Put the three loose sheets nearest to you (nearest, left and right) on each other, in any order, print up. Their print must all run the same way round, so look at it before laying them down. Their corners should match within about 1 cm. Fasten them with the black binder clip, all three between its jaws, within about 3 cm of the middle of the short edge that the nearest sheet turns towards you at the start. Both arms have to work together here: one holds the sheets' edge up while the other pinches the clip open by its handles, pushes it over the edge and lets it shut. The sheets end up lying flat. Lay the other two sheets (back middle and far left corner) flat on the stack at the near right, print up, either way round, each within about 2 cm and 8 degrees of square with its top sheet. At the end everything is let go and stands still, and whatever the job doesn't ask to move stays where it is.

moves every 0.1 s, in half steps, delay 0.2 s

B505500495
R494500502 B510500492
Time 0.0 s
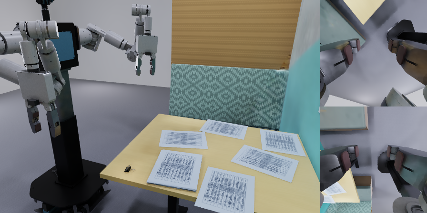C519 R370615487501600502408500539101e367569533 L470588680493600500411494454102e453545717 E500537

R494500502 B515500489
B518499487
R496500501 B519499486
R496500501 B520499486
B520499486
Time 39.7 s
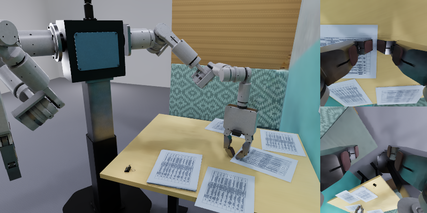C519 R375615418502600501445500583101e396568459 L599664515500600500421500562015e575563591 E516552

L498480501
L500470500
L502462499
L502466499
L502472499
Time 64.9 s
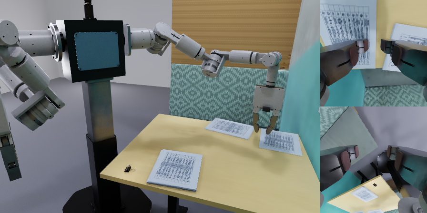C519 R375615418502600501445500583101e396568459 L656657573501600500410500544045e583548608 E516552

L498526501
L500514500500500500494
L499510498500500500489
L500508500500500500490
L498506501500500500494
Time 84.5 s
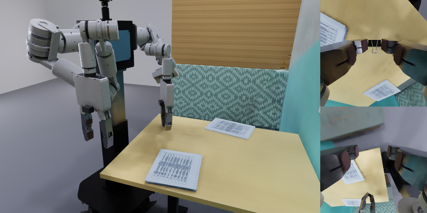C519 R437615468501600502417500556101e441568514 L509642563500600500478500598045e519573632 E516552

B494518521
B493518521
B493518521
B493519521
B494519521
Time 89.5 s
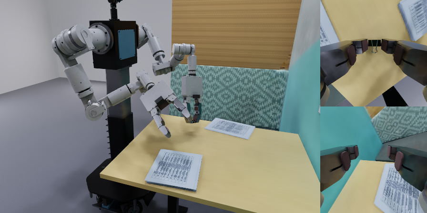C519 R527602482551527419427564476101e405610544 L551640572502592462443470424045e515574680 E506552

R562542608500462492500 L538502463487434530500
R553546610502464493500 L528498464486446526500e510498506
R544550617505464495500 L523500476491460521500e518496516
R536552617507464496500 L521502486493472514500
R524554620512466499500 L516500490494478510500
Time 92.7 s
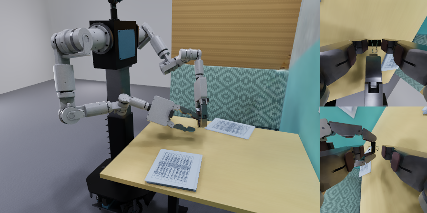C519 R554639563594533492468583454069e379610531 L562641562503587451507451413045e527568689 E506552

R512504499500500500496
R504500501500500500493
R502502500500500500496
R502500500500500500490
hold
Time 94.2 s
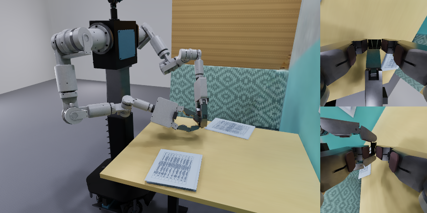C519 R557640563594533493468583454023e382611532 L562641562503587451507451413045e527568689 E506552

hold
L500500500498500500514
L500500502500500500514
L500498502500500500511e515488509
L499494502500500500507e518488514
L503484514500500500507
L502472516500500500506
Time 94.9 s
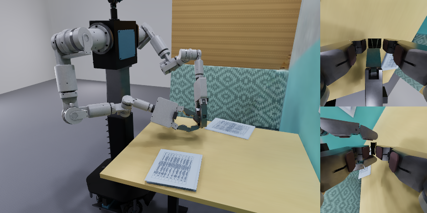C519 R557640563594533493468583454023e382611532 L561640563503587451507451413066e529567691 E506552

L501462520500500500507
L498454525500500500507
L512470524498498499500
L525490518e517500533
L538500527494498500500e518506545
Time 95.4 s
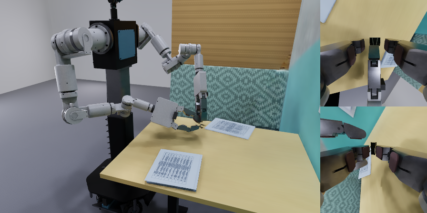C519 R557640563594533493468583454023e382611532 L562631568503587451507450413073e533567697 E506552

L551500537491498498500
L569502559489496497507
L583500574486494495507
L592504592484492496511
L590504601482492494510
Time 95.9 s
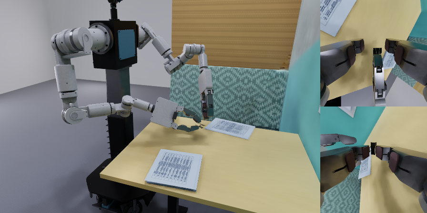C519 R557640563594533492468583454023e381611532 L577631579507582443508443418081e535571711 E506552

L583506613482492494512
L574506619482492494508
L561506627480492495506
L550506632478492495500e434544622
L535508638478490493500e417544620
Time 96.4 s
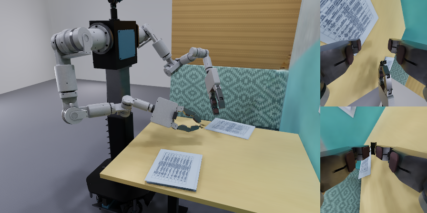C519 R557640563594533492468583454023e381611532 L597630606515570430509428431100e528580742 E506552

L523508639478490493500
L503538633480492495500
L495562625480492495500
L483584603483494498500
L482594589485492500500e408534521
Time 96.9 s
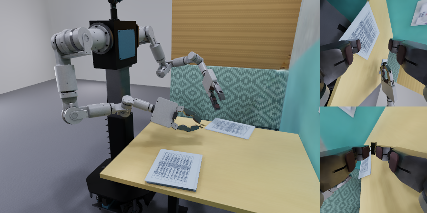C519 R557640563594533493468583454023e382611532 L601637642524551417507414450101e505590770 E506552

L478574569487494499500e423532505
L475554558487496499500
L481530540491496498500
L487516530494496501500
L491506515
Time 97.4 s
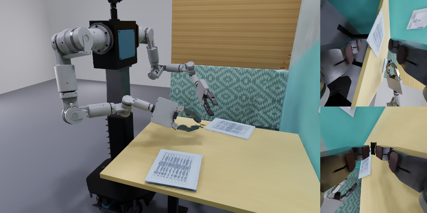C519 R557640564594533493468583454023e382611531 L597652658529542414507409459101e489595775 E506552

L500502506
hold
hold
L502504493495500497500
L503508487491500496500
L509516469480500495490
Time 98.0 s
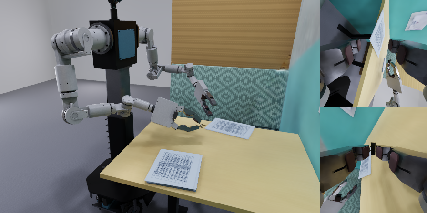C519 R557640564594533493468583454023e382611531 L596653658529539413507408461101e488597771 E506552

L515522455473500490490
L522526439469500493493
L525526428467500494490
L527512434481500497500
L525504442492500500500
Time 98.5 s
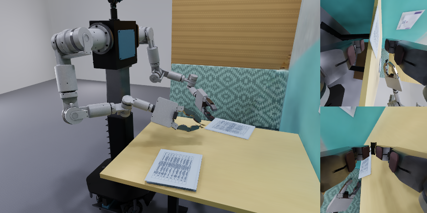C519 R557640564594533493468583454023e382611532 L599660647530517406499402482082e494600757 E506552

L515500461498500499495
L510500475e510498481
L503496487500500500480
L501494498500500500474
L500492502500500500494
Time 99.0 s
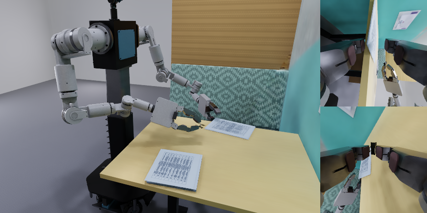C519 R556640563594533492468583454023e381611532 L603660636530514406498401485035e504598746 E506552

L500494502500500500479
L500494500500500500493
L500494500500500500484
hold
L500498502
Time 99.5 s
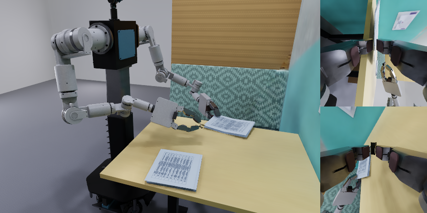C519 R556640563594533492468583454023e382611532 L603658636530513406499401486015e503599746 E506552

R501500506504504499500 L502496501
R503498512508506498500 L500494500
R509498529518510497500 L499490494500498500500
R512498538526514497500 L497488488500496502500
R515496550530516496500 L491478473500492506500
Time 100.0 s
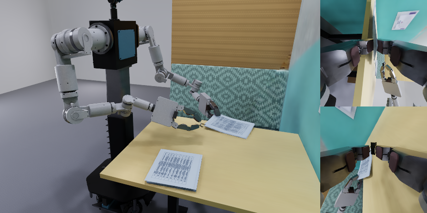C519 R558639567594532490467587465023e383611539 L604656635531513406499401486016e497601747 E506552

R515496552532518498500 L488466462500490508500
R513496552532518498500 L479466443501486510500
R515496552532518496500 L478468431501482510500
R520500546528516497500 L471482421499482513500
R525500543526514497500 L472492416500480515500
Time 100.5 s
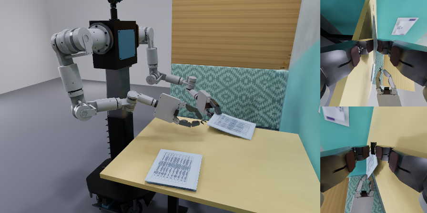C519 R562639579593533484466594498023e389610554 L601649622542518411511402486016e481607744 E506552

R532502527518510497500 L472498414500478516500e423520439
R536508511508506498500 L469494411500480515500e408516391
R529508501 L476496422499482513500
R522504498e530502486 L483492432499482513500
R512504499e520504482 L489496455498488509500
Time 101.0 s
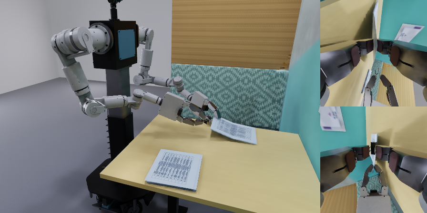C519 R569640584592534481467594511023e397609562 L595649602555525420527404488016e463610729 E506552

R506496500 L493496471497492505500e481496474
L498498490e497502505
L492500494
hold
hold
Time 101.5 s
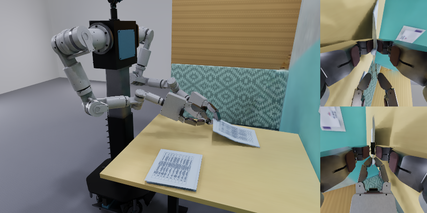C519 R570640584592534481468594511023e400609560 L593648595558526423531405492016e455609715 E506552

hold
R506504500
R514508497502500500500
R519510495
R523510494
R524508496
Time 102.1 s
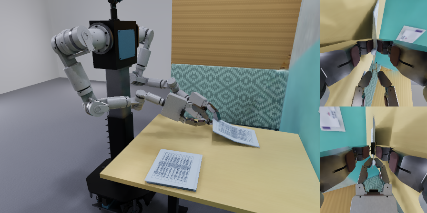C519 R572641583592534482468594511023e402609560 L593648595558526423531405492016e455609715 E506552

R524508496
R520506497
R518504497
R512502497
R504500499
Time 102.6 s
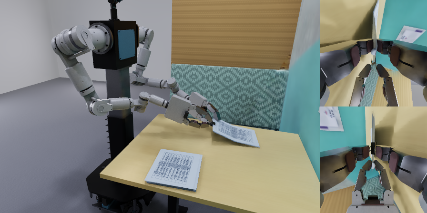C519 R578644581592534481468594511023e406608559 L593648595558526423531405492016e455609715 E506552

hold
hold
R500500500502500500519
R500500500502500501519
R500500500500500500521 Le515506525
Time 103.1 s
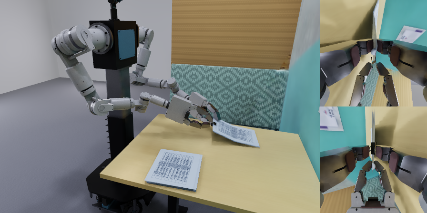C519 R578644581592534482467594511039e407608559 L593648595558526423531405492016e455609717 E506552

R498500500500500500514 Le516508531
R499500502500500500515 L498502499
R500500500500500500509
R490500502
R480498503 Le516506529
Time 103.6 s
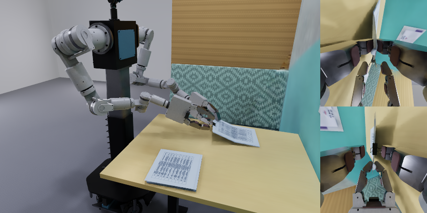C519 R578644581592534482468594511066e405608559 L594648596558526423531405491016e457610720 E506552

R458492507 L500504498505502497500e518506529
R440486507500500500505 L498510499510506491500
R445466471500500500513e448510476 L497510497515508488500
R456446433500500502511e451510461 L498514499522508482500e507502502
R468434413500502500516 L500510498519506485500
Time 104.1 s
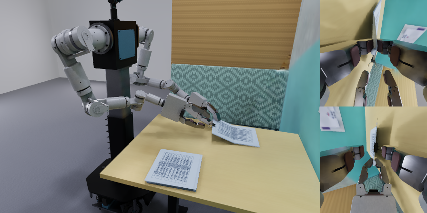C519 R568640581592534482467594511075e398609557 L593650597557529423525405483016e458610722 E506552

R473434410502502500512 L499508496512504489500
R480444421502500500512 L500496498510502499519
R484454436502500500507 L498488499512500507519
R490470459500500500505 L507476494518498514526e517494454
R493480473 L508480490524498521518e550490446
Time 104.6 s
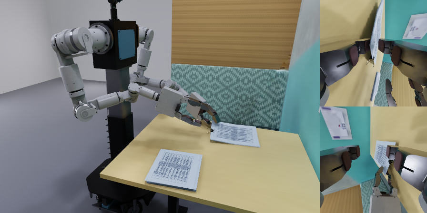C519 R562623561592534482467594512098e390611549 L592652596555537425518407467036e461609717 E506552

R497492488 L515474488530500519526
R499498496 L516478483531500523520
L522478482533498523527e628462437
L525480483535496522519e647448446
L526490496536498522514
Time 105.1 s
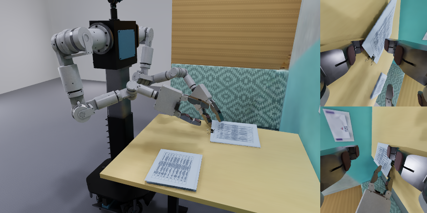C519 R561621558592534482468594512101e389611547 L592651593542568440538427444086e477602699 E506552

Re495500512 L523494500535498522507
Re495500514 L516496504532496519500e620414461
L513500511529494517500e612414478
L518500529523496511500
L514490530514496505500
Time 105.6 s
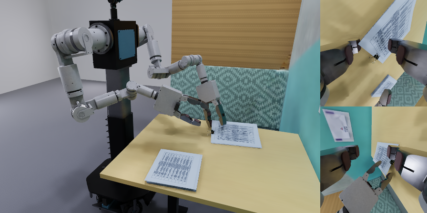C519 R561621557592534482467594512101e388611547 L590653593523591465550458424101e506585687 E506552

L504478532506494500500e531496525
L499466537501494498500e528510544
L503458551500496494500
L503456561501494496500
L510462572501494496500e530512562
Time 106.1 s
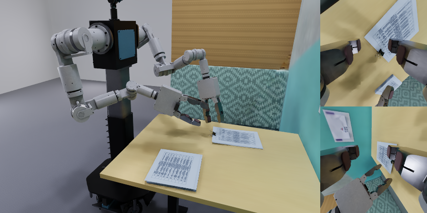C519 R561621557592534482467594512101e388611548 L586645602520593470551464422101e518580692 E506552

L521466581501494496500e543510578
L536478586501494496500
L543486572499494496500
L539492554501494498500
Re495500512 L533494539501492498500e523494535
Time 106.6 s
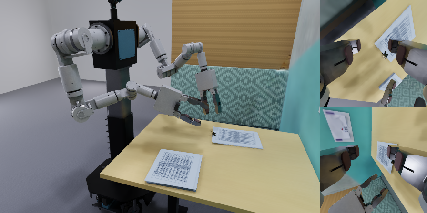C519 R561621557592534482467594512101e388611548 L589638619520593470551464422101e522582703 E506552

Re495500512 L524496521501492498500e518496529
L520500513501494496500
L518500508499494496500
L516500506500494498500
L517502508501494498500
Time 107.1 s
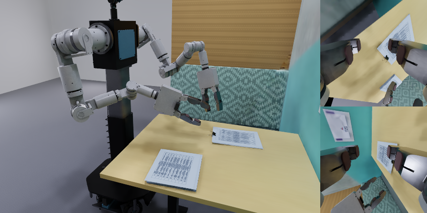C519 R561621557592534482468594512101e387611549 L590638622520593470551464422101e524582707 E506552

L517500508501494498500
L509500504
L507500502
L502502501
hold
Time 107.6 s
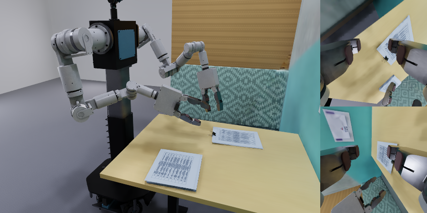C519 R561621557592534482468594512101e387611549 L592638623521593471553464423101e524582708 E506552

hold
hold
hold
hold
hold
